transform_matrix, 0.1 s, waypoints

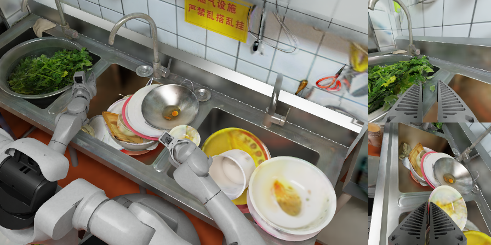R 430 -77 331, 43 47 -77, 90 -19 38, 4. L 613 513 271, 76 57 -30, 60 -80 0, 37. Camera -174 -462 1418, 53 30 -79, 50 -86 1
right matrix: -0.028 0.903 0.428 0.430 0.863 -0.194 0.466 -0.077 0.504 0.382 -0.774 0.331; gripper: 0.004
left matrix: 0.239 0.602 0.762 0.613 0.182 -0.798 0.574 0.513 0.954 0.002 -0.300 0.271; gripper: 0.037

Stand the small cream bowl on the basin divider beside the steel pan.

right matrix: -0.101 0.912 0.397 0.426 0.877 -0.107 0.468 -0.058 0.469 0.396 -0.789 0.334; gripper: 0.000
left matrix: 0.238 0.599 0.765 0.614 0.181 -0.801 0.571 0.512 0.954 0.002 -0.299 0.271; gripper: 0.038
